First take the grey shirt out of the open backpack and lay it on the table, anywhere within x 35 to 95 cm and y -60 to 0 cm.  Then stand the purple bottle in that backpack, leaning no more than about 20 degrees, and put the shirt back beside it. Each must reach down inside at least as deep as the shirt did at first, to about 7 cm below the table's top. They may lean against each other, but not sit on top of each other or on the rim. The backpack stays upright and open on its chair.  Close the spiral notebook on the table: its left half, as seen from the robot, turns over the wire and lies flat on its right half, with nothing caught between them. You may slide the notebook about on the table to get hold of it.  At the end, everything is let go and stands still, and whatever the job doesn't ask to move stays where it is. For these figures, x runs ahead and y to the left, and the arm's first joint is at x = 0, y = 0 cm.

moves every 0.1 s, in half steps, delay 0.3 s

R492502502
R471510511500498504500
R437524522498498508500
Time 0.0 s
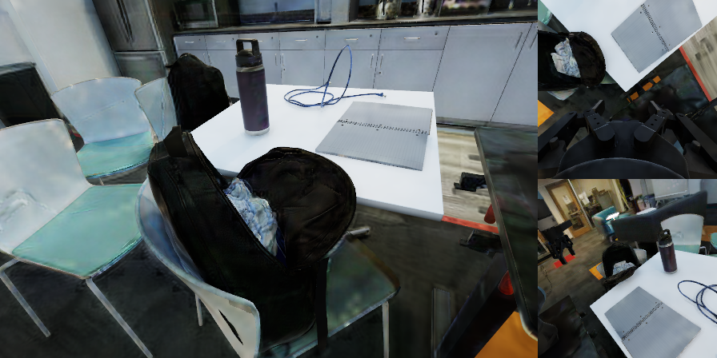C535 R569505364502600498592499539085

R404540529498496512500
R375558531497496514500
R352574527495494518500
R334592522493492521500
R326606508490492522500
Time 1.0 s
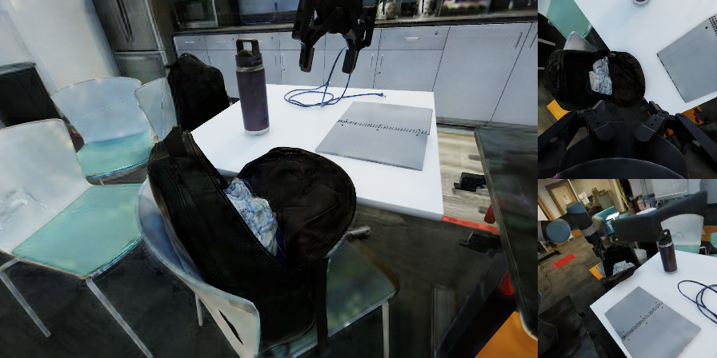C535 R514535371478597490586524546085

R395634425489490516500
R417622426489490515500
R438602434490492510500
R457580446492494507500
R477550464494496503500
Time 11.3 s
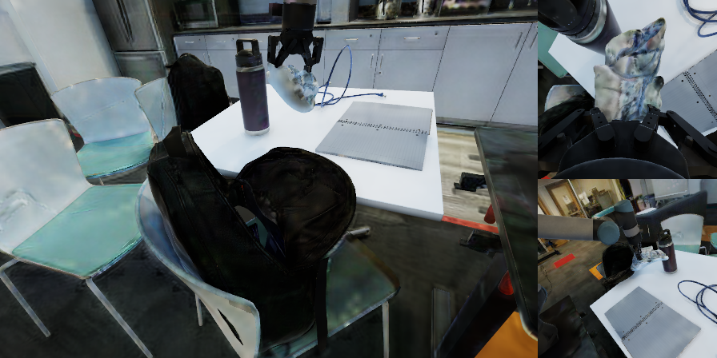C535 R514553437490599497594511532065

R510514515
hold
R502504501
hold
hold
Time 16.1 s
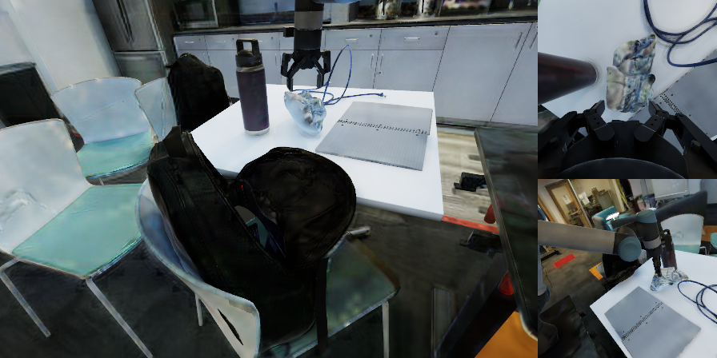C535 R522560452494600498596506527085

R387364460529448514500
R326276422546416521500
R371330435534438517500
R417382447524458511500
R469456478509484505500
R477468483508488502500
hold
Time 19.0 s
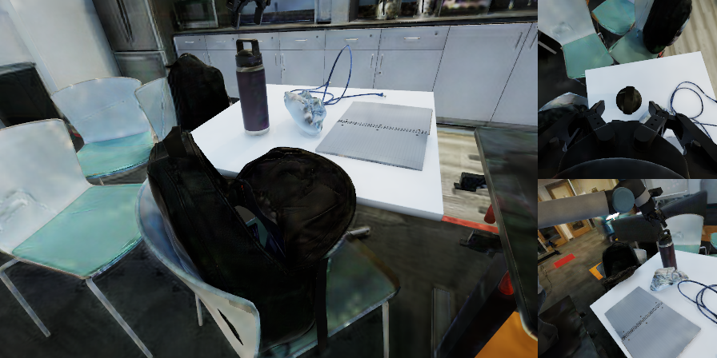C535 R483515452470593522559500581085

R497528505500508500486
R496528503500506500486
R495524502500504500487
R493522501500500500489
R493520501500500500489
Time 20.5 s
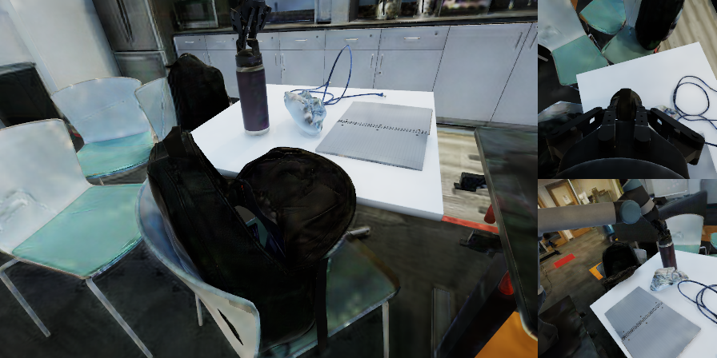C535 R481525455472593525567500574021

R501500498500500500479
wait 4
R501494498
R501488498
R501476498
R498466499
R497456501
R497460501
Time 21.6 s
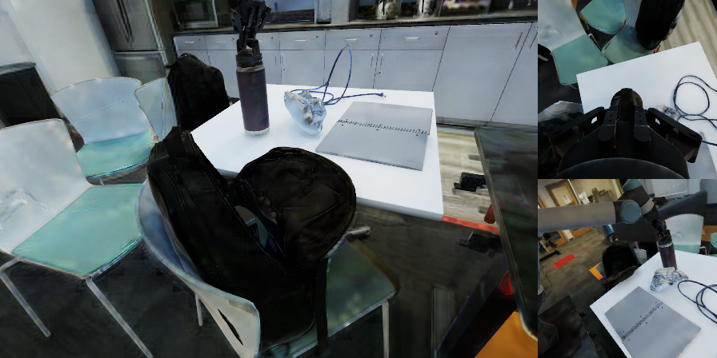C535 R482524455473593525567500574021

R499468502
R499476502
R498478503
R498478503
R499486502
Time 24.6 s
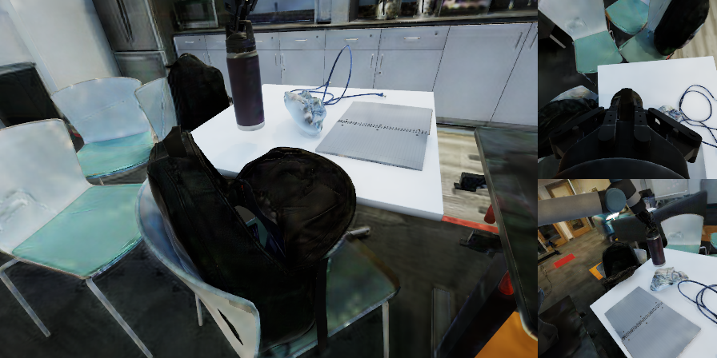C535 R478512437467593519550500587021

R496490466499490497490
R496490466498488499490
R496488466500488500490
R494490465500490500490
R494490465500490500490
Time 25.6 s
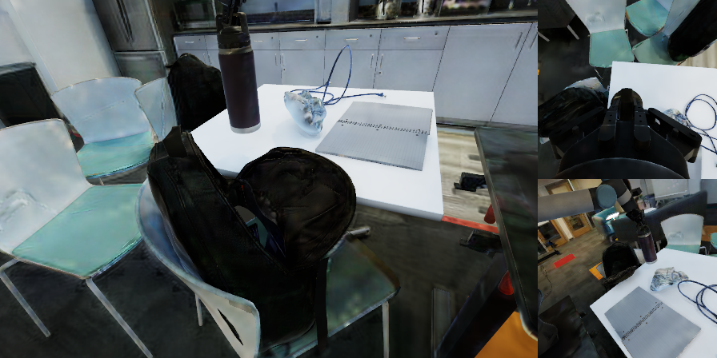C535 R476507422465593514535499594021

R495492463498488499490
R496488466500488500490
R496490466500488500490
R496490466500490500490
R496492466500490500490
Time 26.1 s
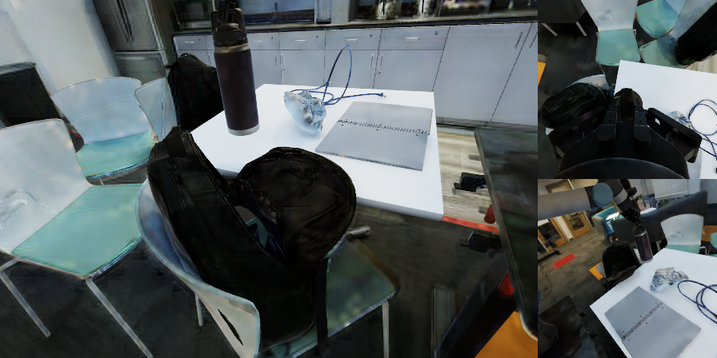C535 R475505415464593510528500596021

R495494463500490500490
R495496463498488499490
R495496463498488499490
R497496464499488497490
R494494465500490500490
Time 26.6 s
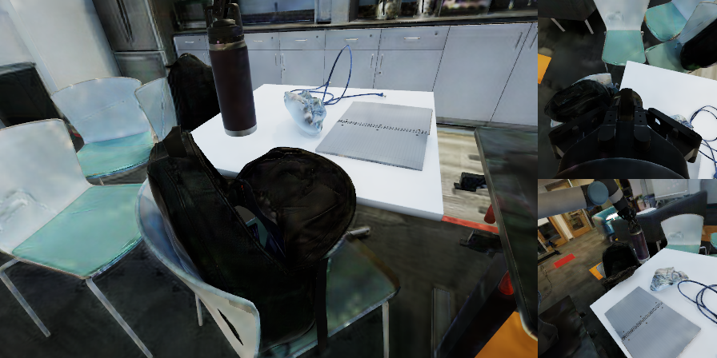C535 R474503408463593508520500598021

R495496463500490500490
R494494465500488500490
R496496466500488500490
R496500466500488500490
R494502465500490500490
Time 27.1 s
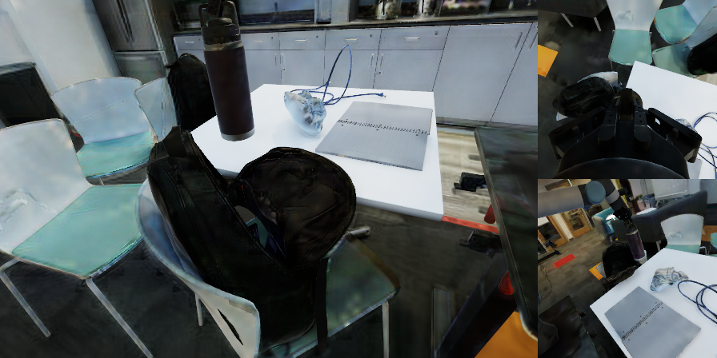C535 R473502401463593505512500599021

R494504465500490500490
R494506465498490499490
R497508464498488499490
R495508463500488500490
R495508463500488500490
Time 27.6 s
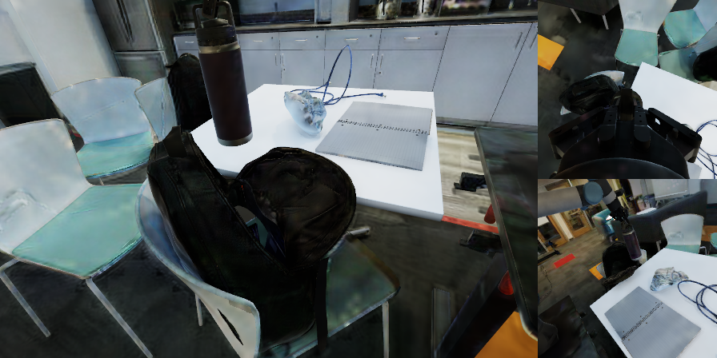C535 R472502394463593502504500600021

R494506465500490500490
R496510466498490499490
R495512468500490500490
R495516468500488500490
R496514466500488500490
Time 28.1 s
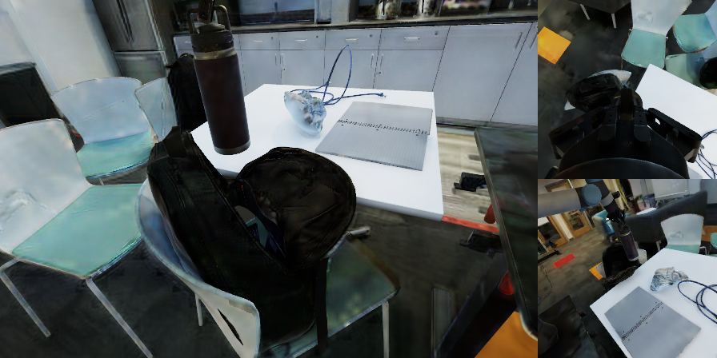C535 R471504386463593498495500600021

R498514467498488499490
R496514466498490499490
R495516468501490498490
R495518468501490498490
R498524476500492500490
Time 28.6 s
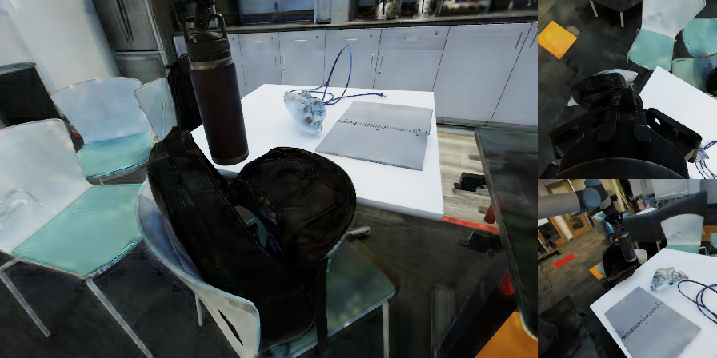C535 R470506380463593495487500599021

R498532483
R499538486498496499490
R498538487
R498540487
R498542487498498499490
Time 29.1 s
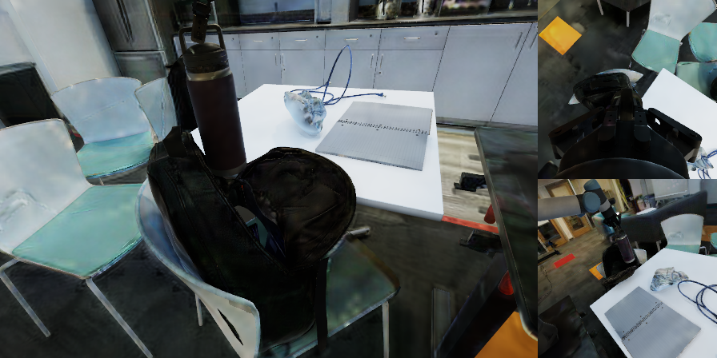C535 R469511375463593494482499598021

R499544486499496497490
R500538488
R499538493
R499540497
R499546497
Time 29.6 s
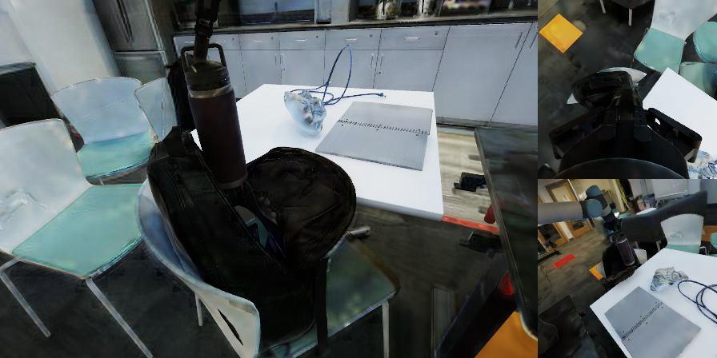C535 R469517373464593493480499598021

R499546497
R499546497
R499544497
R502544497
R502544497
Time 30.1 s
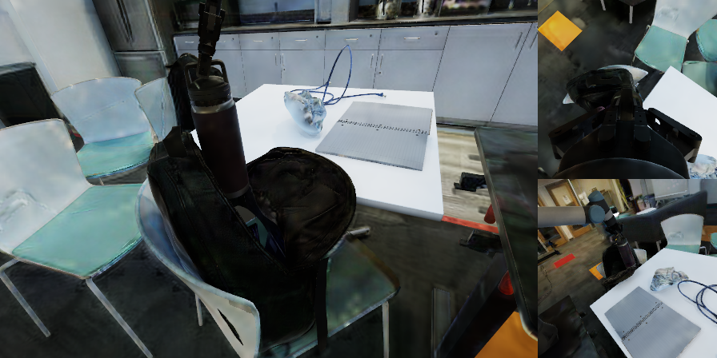C535 R468524373464593493480499598021

R502546497
R499544497
R499544497
R499544497
R502546497
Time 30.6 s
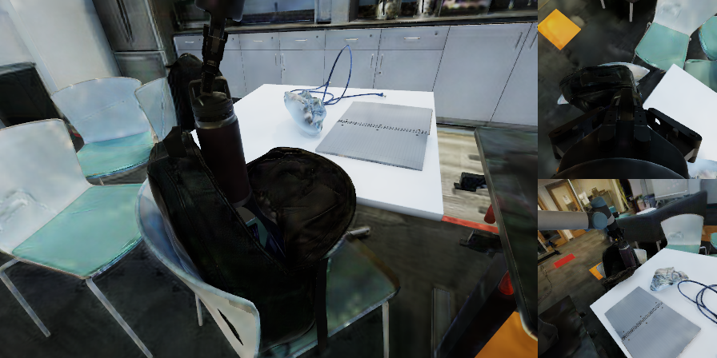C535 R468531373464593493480499598021

R502546497
R502546497
R501544498
R502544497
R502544497
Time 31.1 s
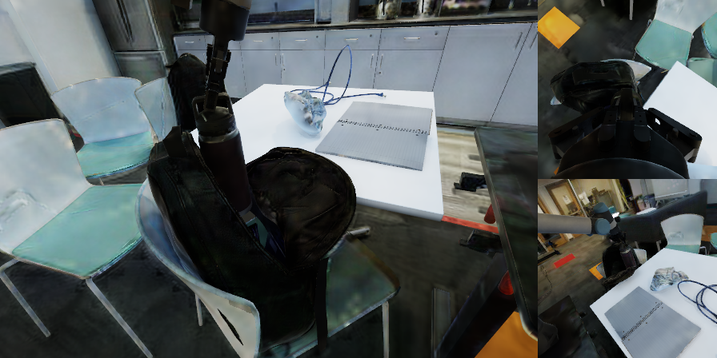C535 R468539373464593493480499598021

R502546497
R501546498
R501546498
R501546498
R502546497
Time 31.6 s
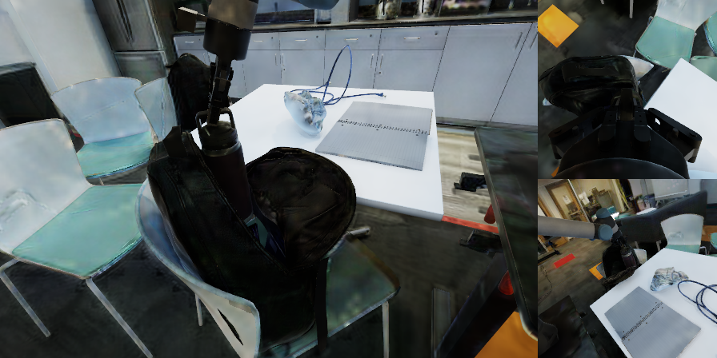C535 R468546373464593493480499598021

R502544497
R504544497
R501544498
R501546498
R501546498
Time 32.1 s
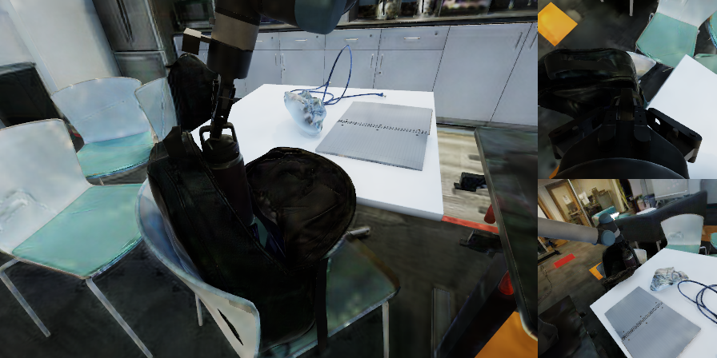C535 R468554373464593493480499598021

R504546497
R503544499
R501544498
R501544498
R501544498
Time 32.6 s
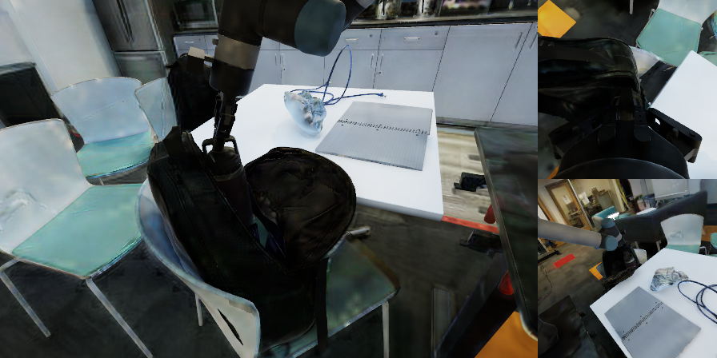C535 R467561373464593493480499598021

R500544500
R497544501
R497546501
R497544501
R497542501
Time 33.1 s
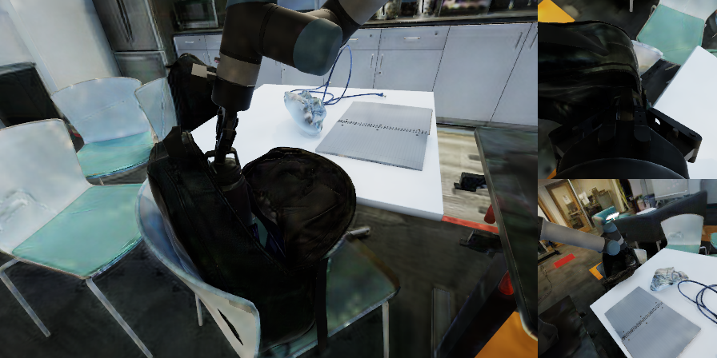C535 R467569373464593493480500598021

R496540503
R496540503
R494540503
R494540503
R494540503
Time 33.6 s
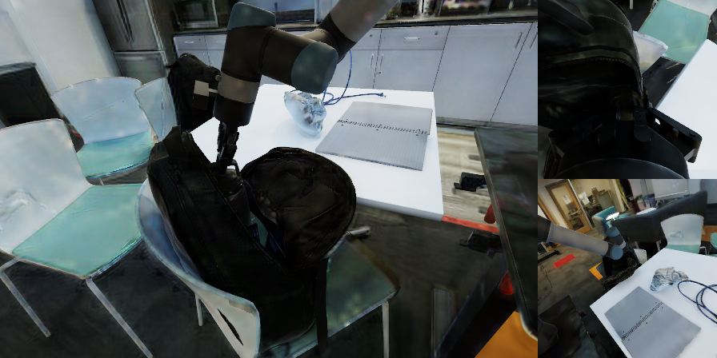C535 R466576374464593493480500598021

R494540503
R494540503
R494540503
R494538503
R496532503
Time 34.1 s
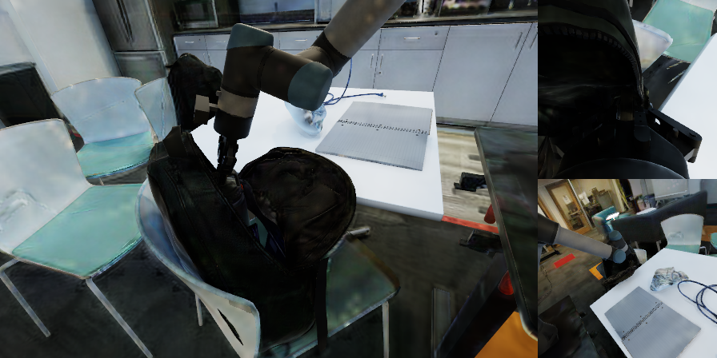C535 R464583375464593493480500598021

R499526502
R501524498
R501524498
R503520499
R503514499
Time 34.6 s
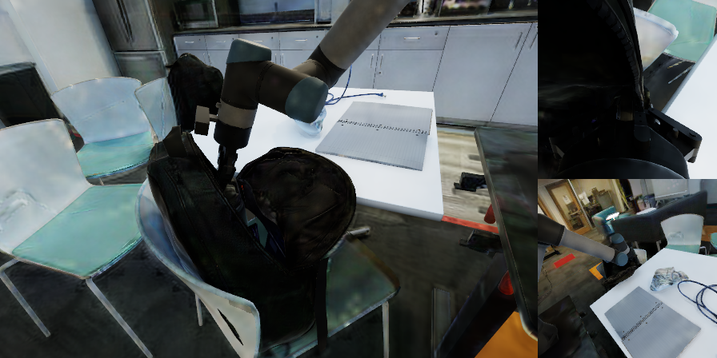C535 R463588375464593493480500598021

R503510499500500500524
R503510499500500500524
R503510499498500499524
R503508499498500499517
R503506499498500499505
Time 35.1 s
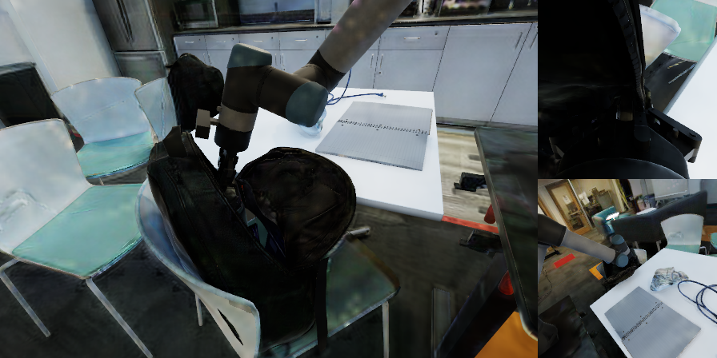C535 R463590375464593493479499598028

R503504499
R503504499
hold
hold
hold
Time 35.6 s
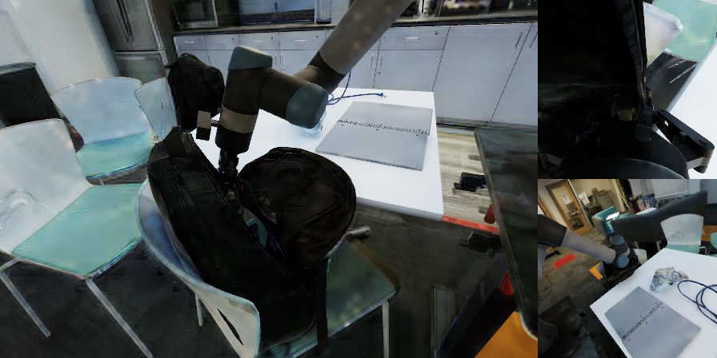C535 R464591375464593492479500598045

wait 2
R504490500
R509478500
R511468501
R511464501
R510462503
R510460503
R508464502
R507464499502500501521
R508462498502500501521
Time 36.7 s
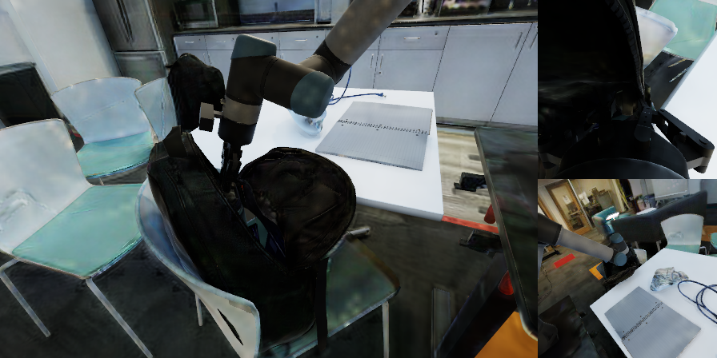C535 R466585375465593492479501598045

R509458496502500501521
R510458494501500503509
R506468497
R506468497502500501519
R507466495502500501519
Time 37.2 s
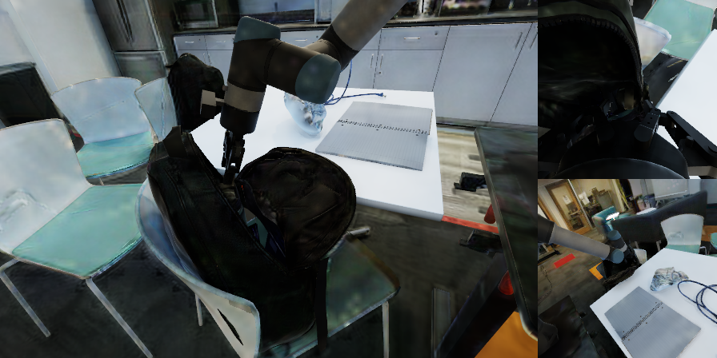C535 R469578375465593492480500598066

R508458493502500501518
R509460491499500502506
R506468494
R502480497
R498488499
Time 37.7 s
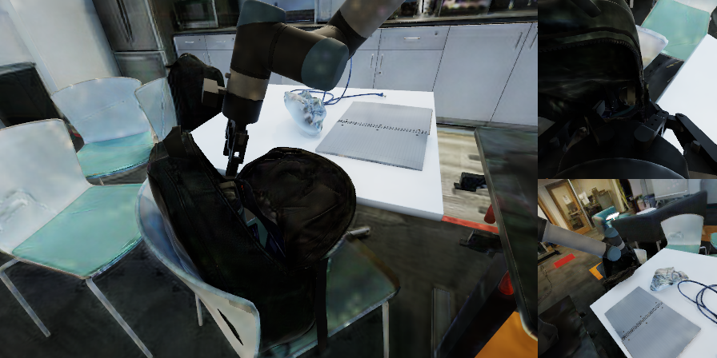C535 R471573374465593492480500598085

R498490499
R498490499
R498490499
R500492500
R500496500
hold
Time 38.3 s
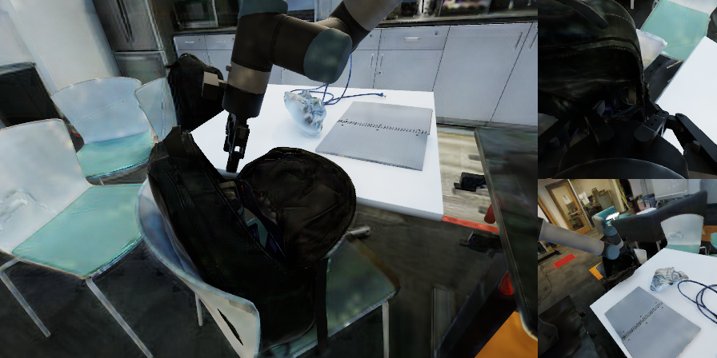C535 R471571373464593492480501598085

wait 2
R501498510501504498500
R505494540497516496500
R513488583493532492500
R525482628489550487500
R538478661486566483500
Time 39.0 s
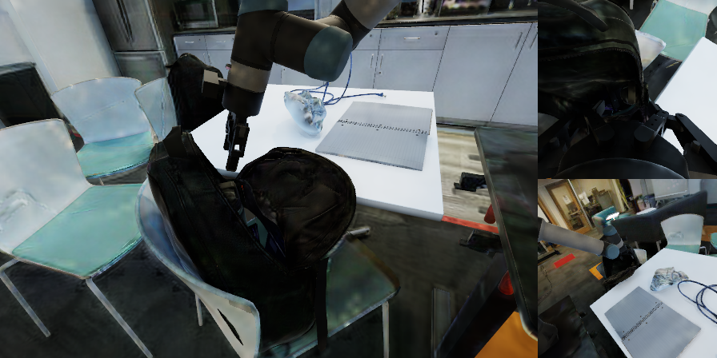C535 R472570375465593493483501598085

R555474684485578482500
R575470698483586481500
R593468703483590481500
R607464699484590480500
R616464686484588480500
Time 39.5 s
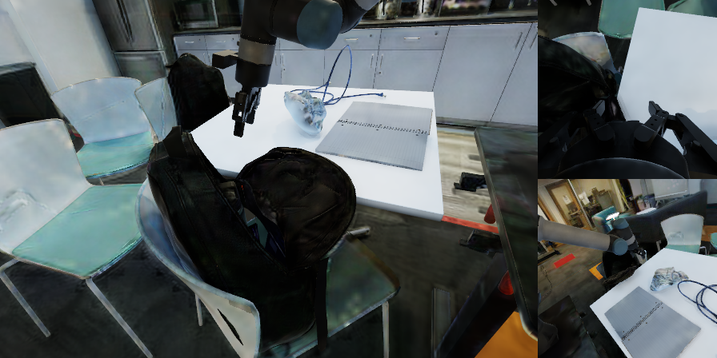C535 R482564410475597499534510593085

R620464667485584482500
R616468645488576484500
R604472617491564488500
R582480587492548489500
R553490553495530493500
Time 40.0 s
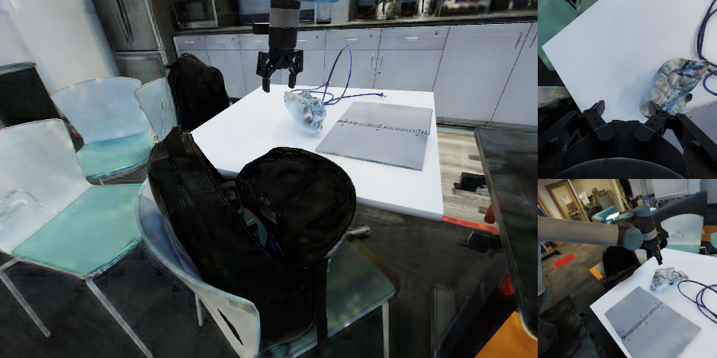C535 R507554451489599500587510549085

R523500524497512496500
R507506508
R502506505
R503506504
R503506504
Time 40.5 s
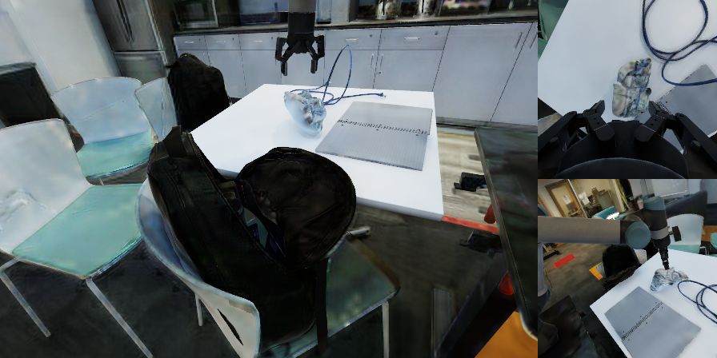C535 R518551462493600498596507528085

R501504503
hold
hold
hold
hold
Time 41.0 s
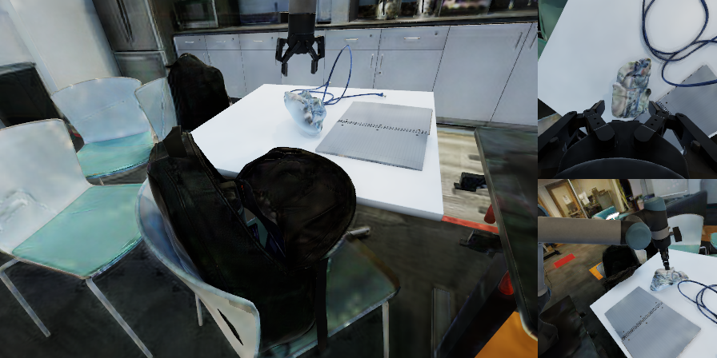C535 R519551463493600498596507528085

R500512500
R500524500
R500526500
R500526500
R500530500
R501528498
R501528498
R501530498
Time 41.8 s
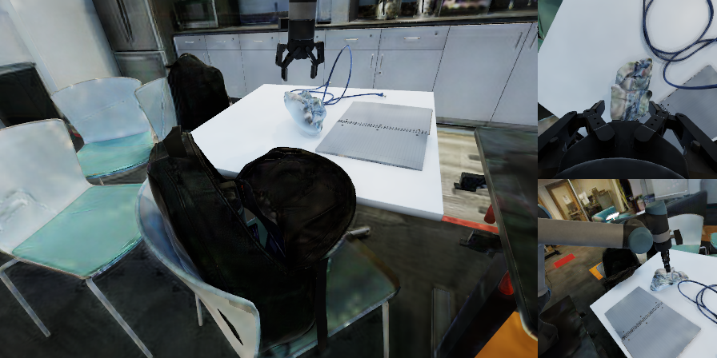C535 R518556463493600498596507528085

R501528498
R501528498
R501530498
R501526498
R504526497
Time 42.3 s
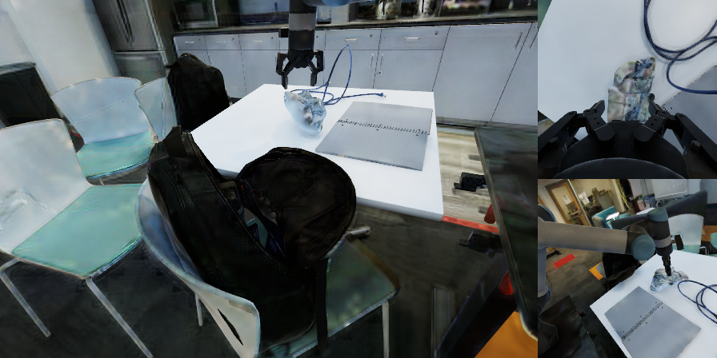C535 R518562463493600498596507528085

R504528497
R504534497
R503534499
R503532499
R501530498
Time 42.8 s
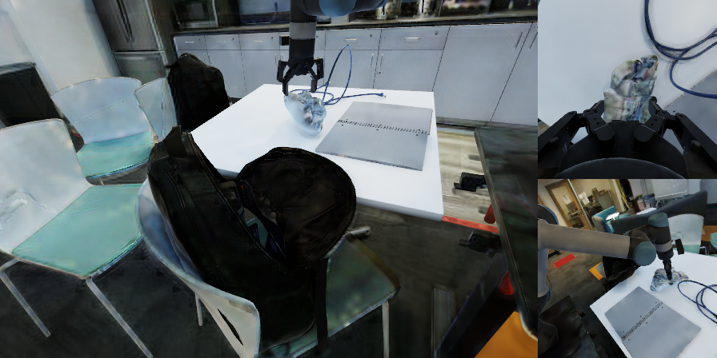C535 R518568463493600498596507528085

R502524497
R502520497
R502512497
R500506496
R500504496500500500460
